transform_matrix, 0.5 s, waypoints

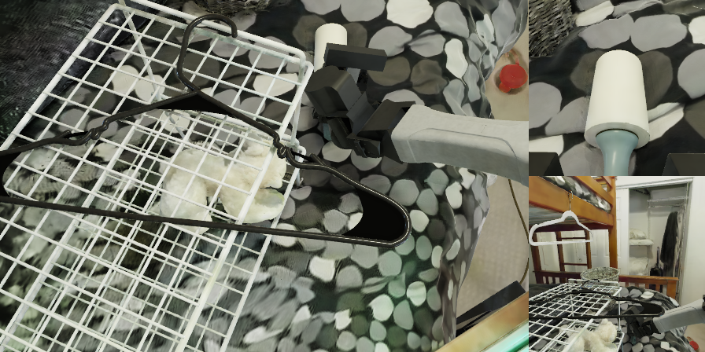R 595 156 325, 78 -41 -46, -52 -84 -12, 20. Camera 209 503 1074, 37 -20 -91, -48 -88 0
matrix: 0.340 -0.521 0.782 0.595 -0.340 -0.844 -0.415 0.156 0.877 -0.125 -0.464 0.325; gripper: 0.020

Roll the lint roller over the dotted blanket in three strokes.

matrix: 0.296 -0.520 0.801 0.597 -0.422 -0.824 -0.378 0.160 0.857 -0.226 -0.463 0.357; gripper: 0.000
